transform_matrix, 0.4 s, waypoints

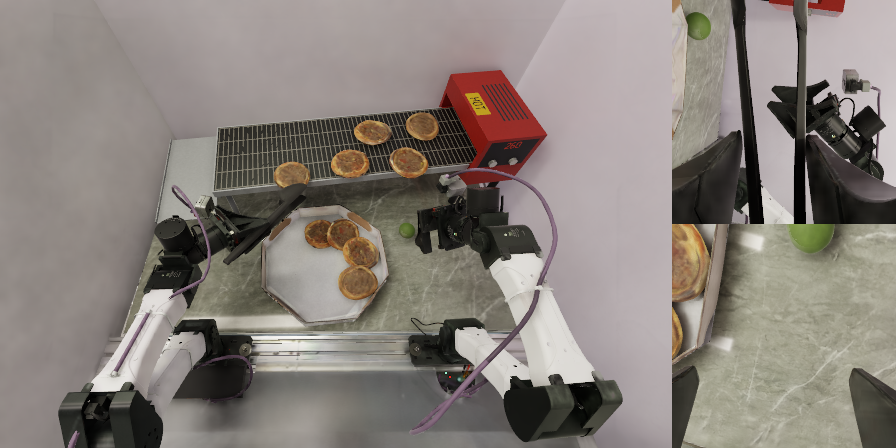R 240 -256 198, 61 25 -75, 30 -95 -7, 85. L 243 161 240, 68 -72 -16, 14 -8 99, 37. Camera -121 -3 856, 51 -1 -86, -1 -100 1
right matrix: 0.728 0.303 0.615 0.240 0.182 -0.950 0.253 -0.256 0.661 -0.072 -0.747 0.198; gripper: 0.085
left matrix: 0.724 0.138 0.675 0.243 0.688 -0.084 -0.721 0.161 -0.043 0.987 -0.156 0.240; gripper: 0.037

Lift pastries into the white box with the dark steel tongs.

right matrix: 0.727 0.304 0.615 0.240 0.183 -0.950 0.253 -0.256 0.661 -0.072 -0.747 0.198
left matrix: 0.659 0.152 0.736 0.255 0.750 -0.065 -0.658 0.186 -0.052 0.986 -0.156 0.238; gripper: 0.036
